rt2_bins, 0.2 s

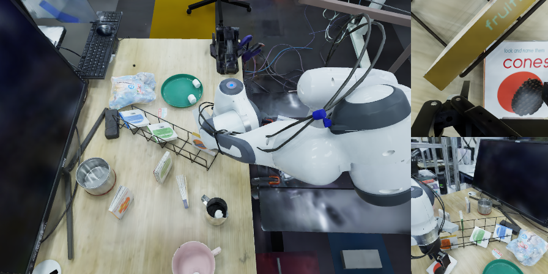R 322 -42 19, 4 -8 -100, 32 -94 9, 85. Camera 367 506 972, 2 -50 -87, -100 -3 0

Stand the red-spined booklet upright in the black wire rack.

0 128 126 127 130 128 128 7
